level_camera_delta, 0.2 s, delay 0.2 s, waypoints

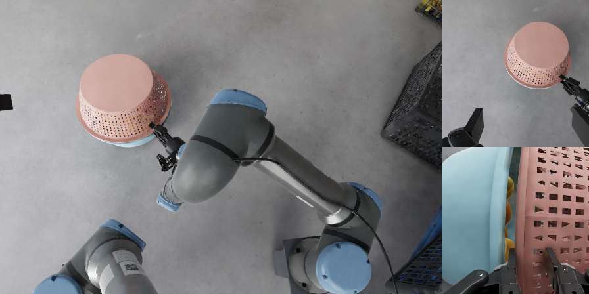R -210 1141 459, -71 23 66, -12 -97 22, 31. L -416 545 263, -5 88 48, 100 1 10, 88. Camera 1323, 5 95 32, 100 -5 0

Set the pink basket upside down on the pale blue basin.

R500500500489499489499
